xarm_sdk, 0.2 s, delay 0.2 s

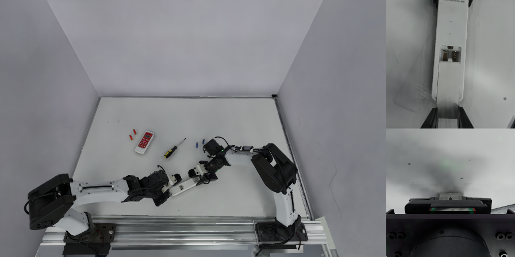R 226 -46 14, -33 66 -67, -90 -44 1, 35. L 159 87 35, 19 -42 -89, -85 -52 6, 23. Camera -116 -25 964, 56 -1 -83, -1 -100 0
right.set_servo_cartesian([225.9, -46.3, 13.5, 179.3, 47.6, -64.7])
right.set_gripper_position(314)
left.set_servo_cartesian([158.5, 86.5, 35.4, 176.3, -27.3, -57.1])
left.set_gripper_position(200)

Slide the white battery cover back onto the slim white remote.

right.set_gripper_position(0)
left.set_servo_cartesian([159.8, 87.4, 33.5, 180.5, -27.4, -58.8])
left.set_gripper_position(139)
